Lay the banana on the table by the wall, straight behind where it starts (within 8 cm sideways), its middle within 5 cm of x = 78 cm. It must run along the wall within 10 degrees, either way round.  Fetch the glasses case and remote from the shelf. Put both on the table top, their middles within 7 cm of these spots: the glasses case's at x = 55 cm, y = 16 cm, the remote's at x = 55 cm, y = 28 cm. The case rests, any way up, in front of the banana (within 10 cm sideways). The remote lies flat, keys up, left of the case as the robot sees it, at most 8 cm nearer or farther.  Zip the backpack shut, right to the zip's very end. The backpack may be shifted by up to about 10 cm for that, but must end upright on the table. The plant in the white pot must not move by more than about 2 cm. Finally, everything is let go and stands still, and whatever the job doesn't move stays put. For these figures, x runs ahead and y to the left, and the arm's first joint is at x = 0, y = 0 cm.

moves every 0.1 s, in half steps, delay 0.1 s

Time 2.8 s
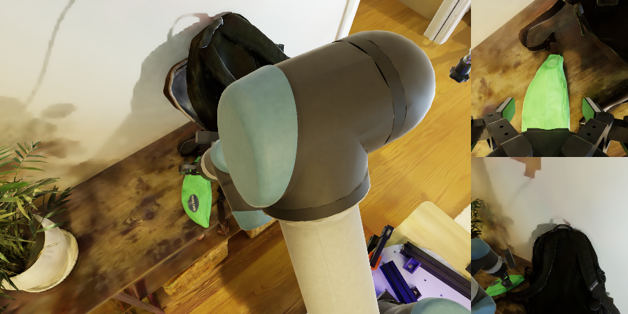C560 R479708360470590531595527513085

R501508491
R501506493
R501506493
R501506493
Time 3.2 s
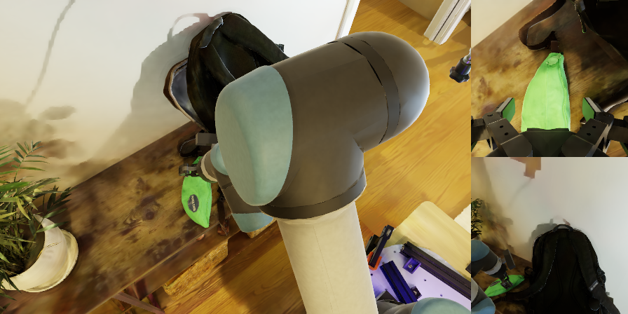C560 R479709360470590531595527513085

R502504495
R501502497
hold
hold
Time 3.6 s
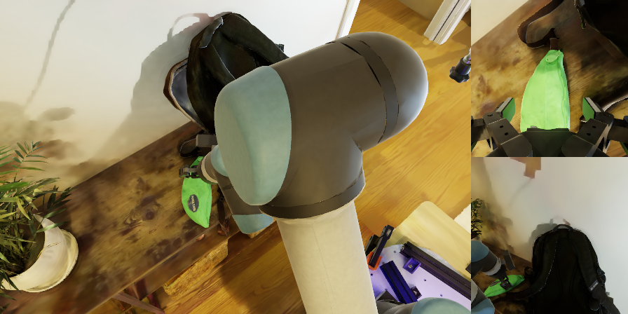C560 R479710359470590531595527513085

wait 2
R496510506
R491520510
R487528516
R484534520
R482538523
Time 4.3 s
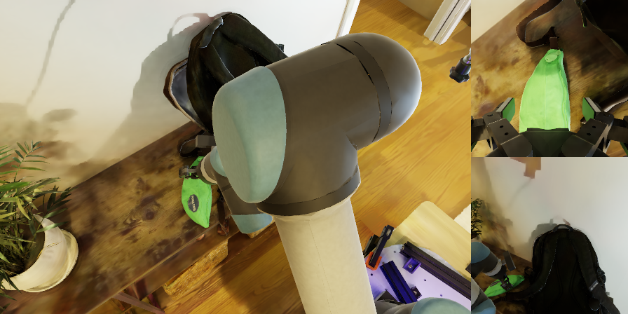C560 R478712360470590530595527513085

R483534520
R483536520
R484536520
R486536517
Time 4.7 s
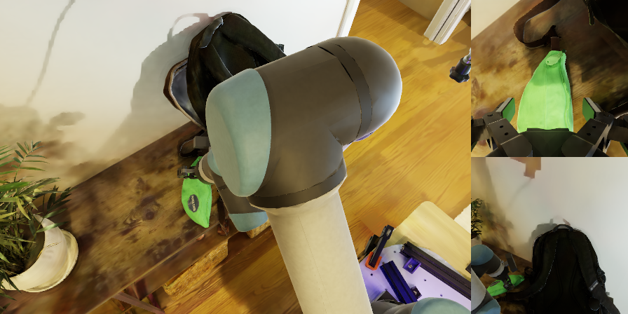C560 R476716362470590530595527513085

R486534517
R487532516
R487530516
R490524513
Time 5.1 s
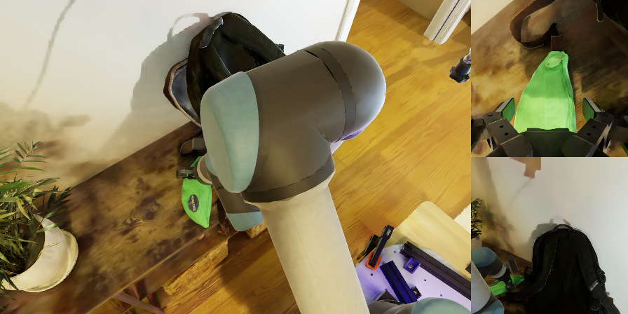C560 R475721363470590530595527513085

R490520513
R491518510
R493512509500500500460
R497508508500500500460
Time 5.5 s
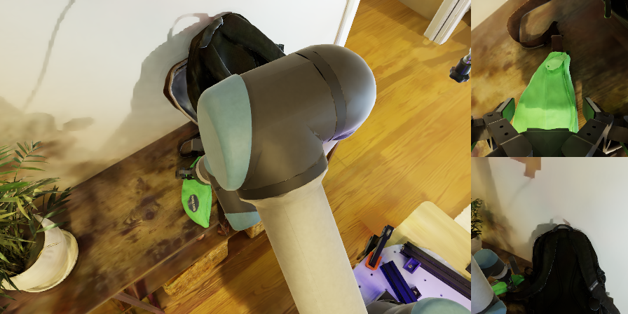C560 R474723364470590530595528513085

R498504505500500500460
R500504504
R500500500500500500460
R500500500500500500460
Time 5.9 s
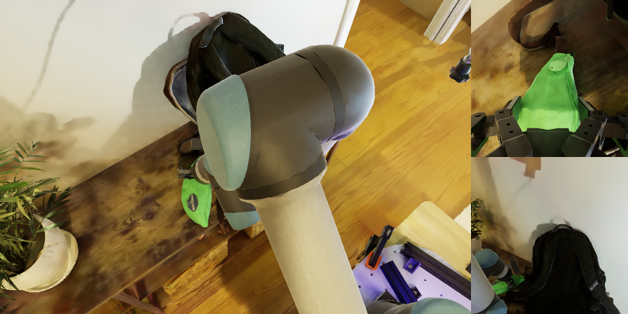C560 R473723365469590531595528513068

R498500501500500500460
R498500501500500500460
R499488503
R499476503
R501464502
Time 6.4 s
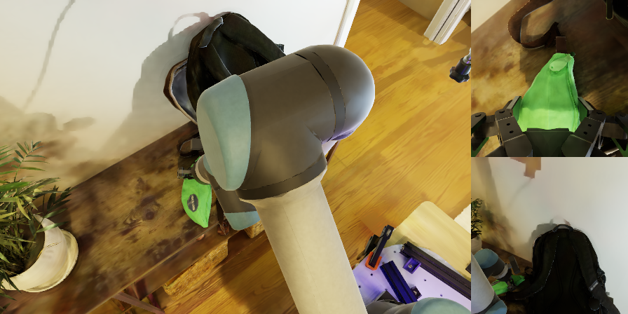C560 R473723365469590531595528513067

R500456500
R500458500
R500468500
R499478503
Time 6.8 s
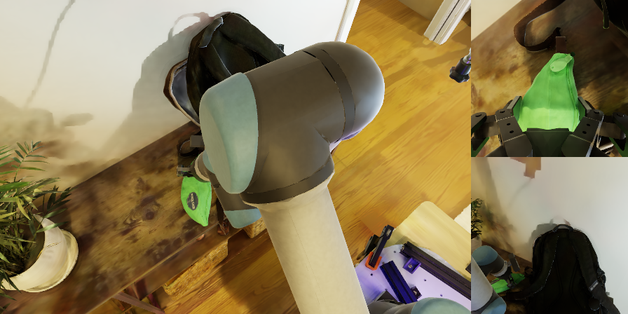C560 R473719365470590530595528513067

R499486503
R499490503
R499492503
R499494503
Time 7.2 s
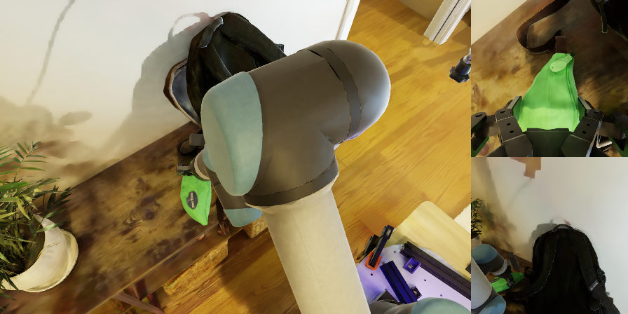C560 R473718365470590530595528513067

R501494502
R500496500
hold
hold
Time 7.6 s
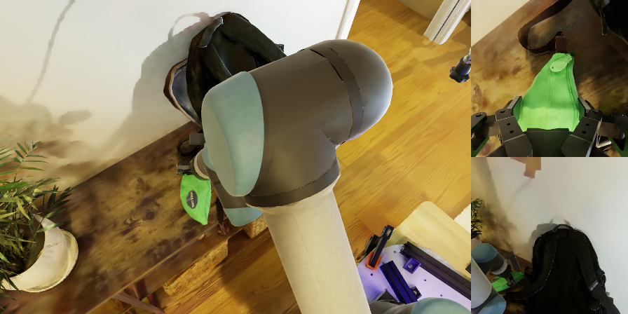C560 R473717365469590531595528513066

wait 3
R491500508500508500490
R483500516500516500490
R473500524500526500490
R471502528500528500490
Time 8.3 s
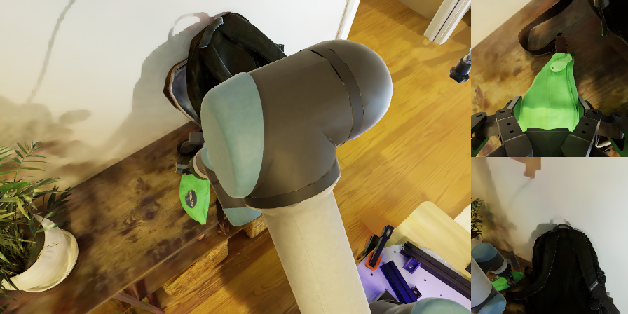C560 R472716365470590531595528511066

R467502529500532500490
R465504530500532500490
R463504531500534500490
R465504530500532500490
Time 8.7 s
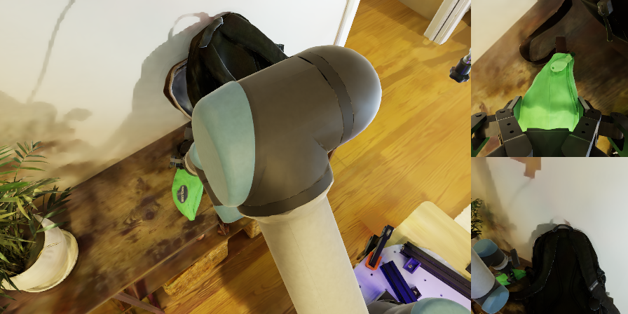C560 R469716369474590535596528499066

R465504530500532500490
R466504532500532500490
R464506533500534500490
R465506530500532500490
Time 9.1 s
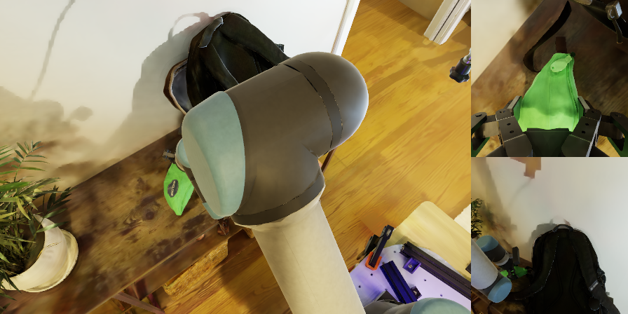C560 R465716372479590538595528486066

R465506530499532498490
R463506531499532498490
R464506533499534498490
R466506532500532500490
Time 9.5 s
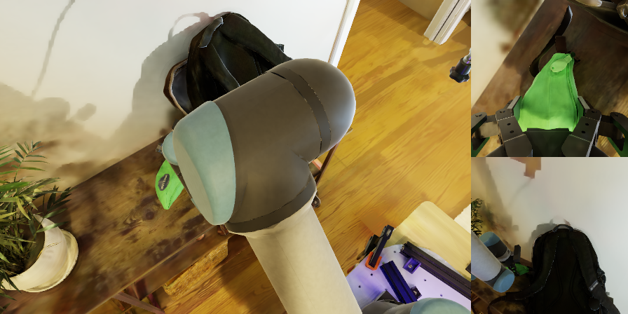C560 R460716376485590540592528473066

R464508533500532500490
R463508531500532500490
R463508531500534500490
R463510531500534500490
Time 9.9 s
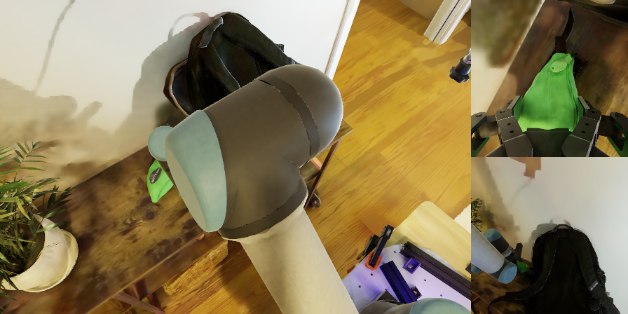C560 R456716380490590542588528461066

R463510531500534500490
R464512533500532500490
R464512533500532500490
R464514533500532500490
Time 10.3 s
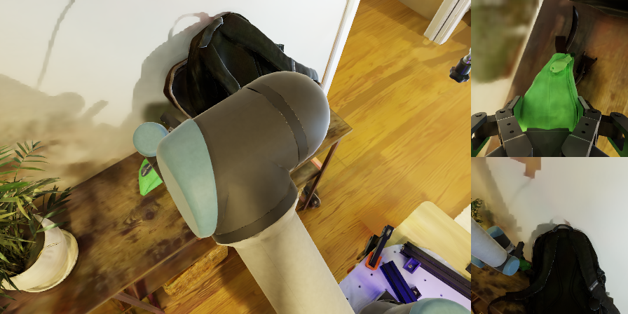C560 R452717384496590543581528449066

R472512525500524500490
R472516525499526498490
R473520524499526498490
R472526525499528498490
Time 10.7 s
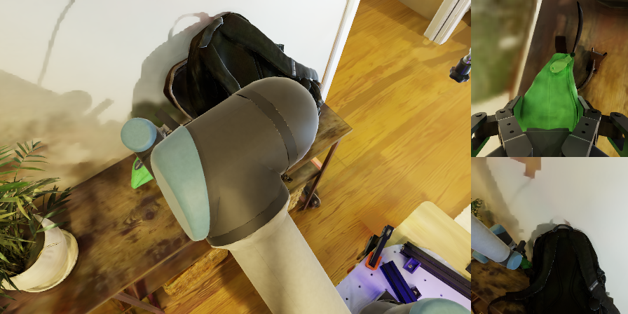C560 R448718387501590543575528440066

R473526524500528500490
R475526524502522499490
R476524521502514499490
R481520517502508499490
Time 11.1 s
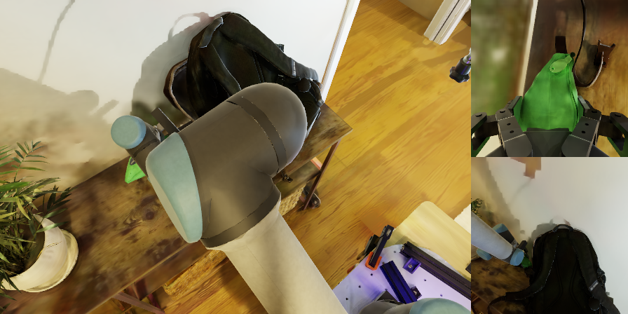C560 R445721390506590543568528432066

R484518513
R489514509500502500519
R493512505500500500519
R496510502499500498519
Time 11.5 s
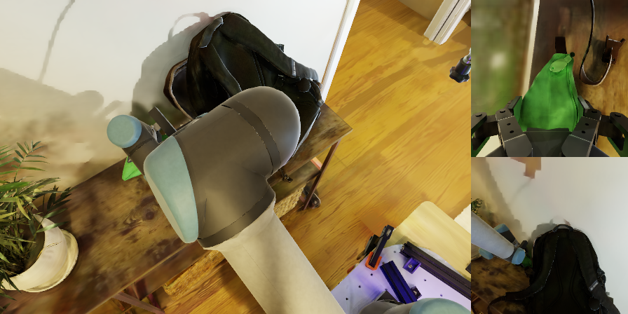C560 R443722392507590543566528431066

R498508501499500498519
R500508500499500498518
R500508500
R500508500
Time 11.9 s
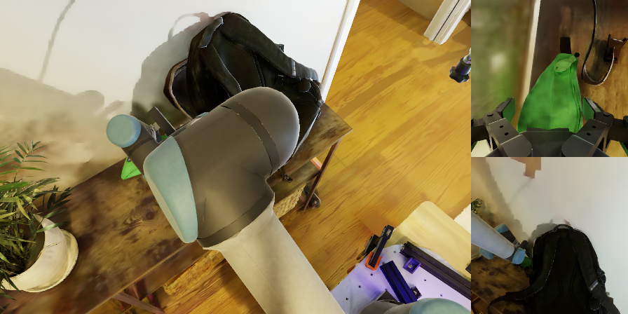C560 R443722392507590543567528431085

R500506500
hold
hold
hold
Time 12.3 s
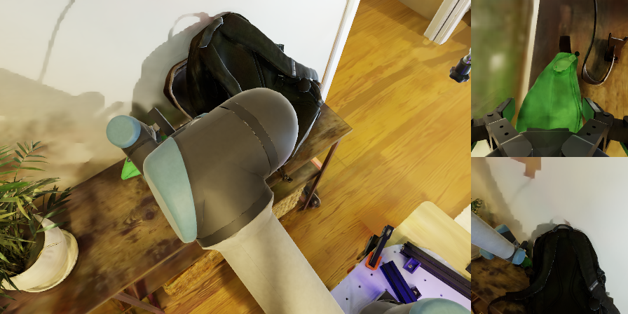C560 R443723392507590543567527431085

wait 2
R499488494
R498476490
R497466484
R497456482
R498452479
R498450479
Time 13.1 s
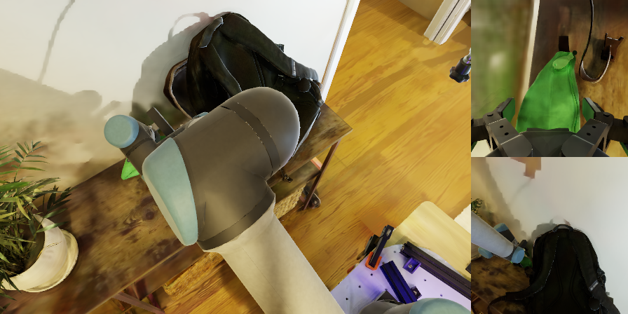C560 R443721391507590543567527431085

R497448477
R497448477
R497456482
R499468487
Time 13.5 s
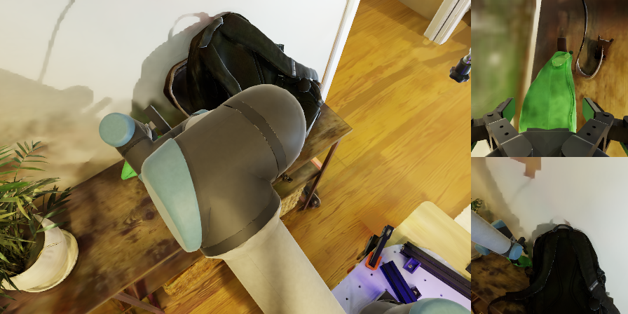C560 R442715388507590543567527431085

R499478492
R500486496
R501490497
R502492499
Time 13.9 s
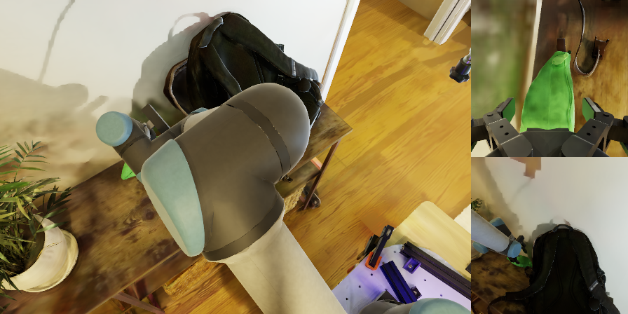C560 R442713387507590543567527431085

R500492500
R500494500
hold
hold
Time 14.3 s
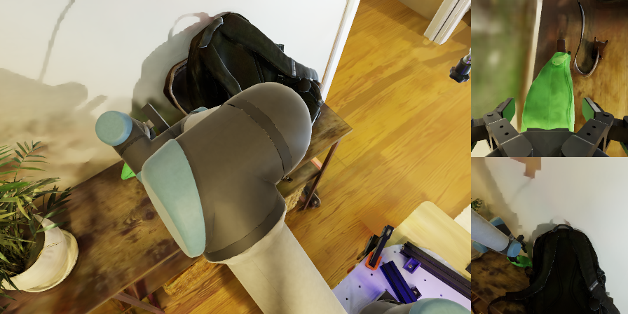C560 R442712387507590543567527431085

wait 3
R503504497499502503500
R509504490500506504500
R517506480498514510500
R529508466497524514500
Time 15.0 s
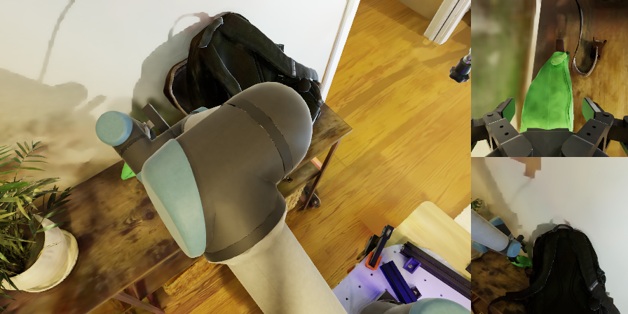C560 R443712386507590542566527430085

R542510450495534519500
R554510433493542525500
R565512418491552530500
R577510404490560533500
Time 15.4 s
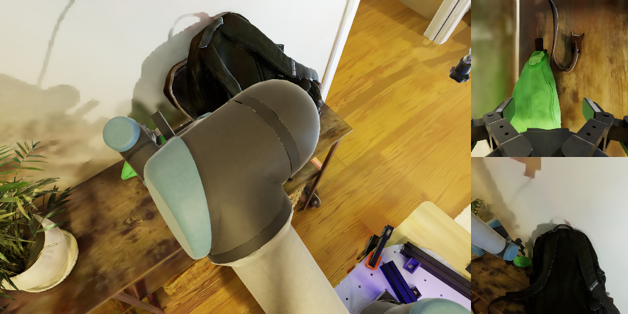C560 R447714380506592540555530422085

R587510389489568535500
R595508377488574538500
R603506365486580539500
R608504354484584539500
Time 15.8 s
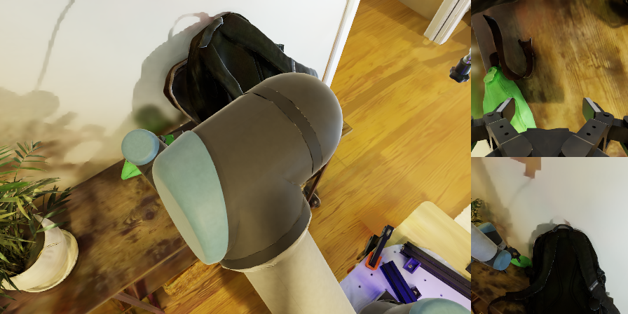C560 R457715367503594534528532409085

R613500346483586538500
R614496339481588536500
R615492336480588535500
R612488335480588535500
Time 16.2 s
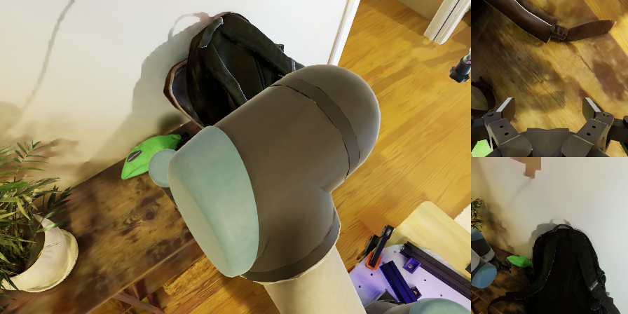C560 R471716349499596526490526404085

R609484336480586530500
R604482341481582528500
R597480350480578526500
R588480360482570523500
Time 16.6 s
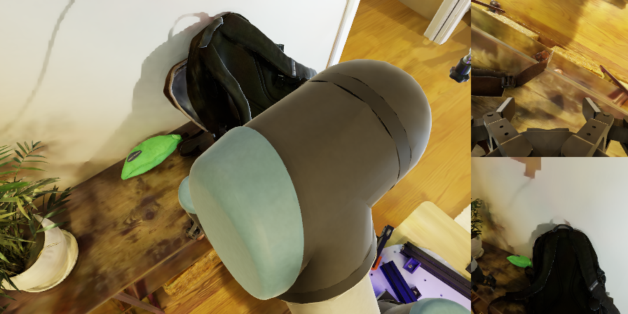C560 R484714329495598519454515412085

R578480376484562520500
R566482394486554517500
R553484415488544514500
R537488439493532509500
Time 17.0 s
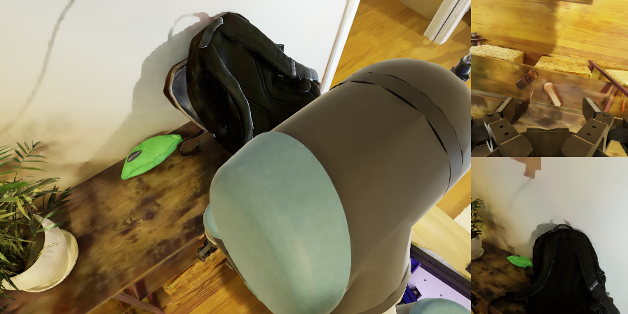C560 R494712313492599514431504427085

R523492462496520506500
R511494480497512503500
R505496491499506503500
hold
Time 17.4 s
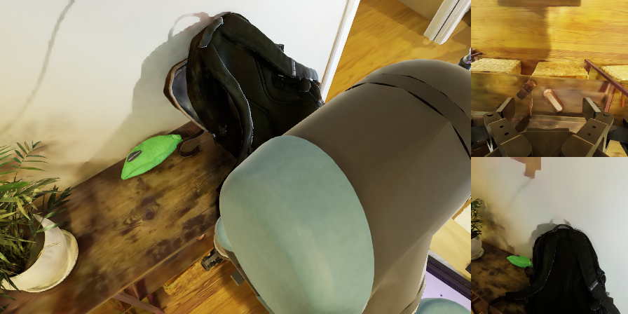C560 R498711307491599512424501435085

hold
hold
hold
R497500503
hold
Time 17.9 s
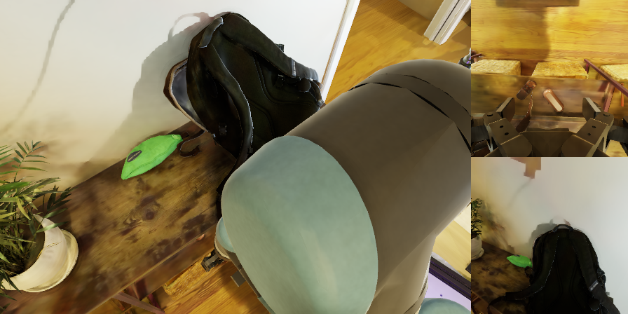C560 R498711307490599512424500436085

hold
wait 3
R500506504
R498522516499496498500
R494548533499490498500
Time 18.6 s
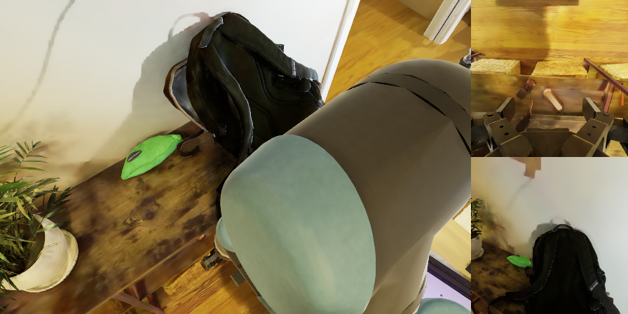C560 R497711307490599512423500436085

R493582549498484496500
R492618564498478494500
R497654575498472494500
R506688576498468494500
